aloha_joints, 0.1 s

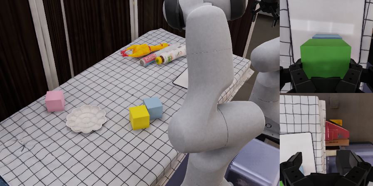R joints -20 -47 -34 -150 -25 107 7, 170 -546 307, 0 0 -100, -100 -2 0, 85. L joints -34 30 -27 -104 18 130 -30, 340 -301 134, 0 0 -100, -100 -10 0, 65. Camera -173 759 840, 51 -60 -62, -76 -65 0
[-0.597, 0.526, -0.474, -1.818, 0.309, 2.275, -0.525, 0.77, -0.356, -0.822, -0.599, -2.626, -0.444, 1.870, 0.115, 1.00]

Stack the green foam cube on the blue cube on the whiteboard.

[-0.605, 0.546, -0.467, -1.812, 0.318, 2.286, -0.531, 0.30, -0.356, -0.822, -0.599, -2.626, -0.444, 1.870, 0.115, 1.00]
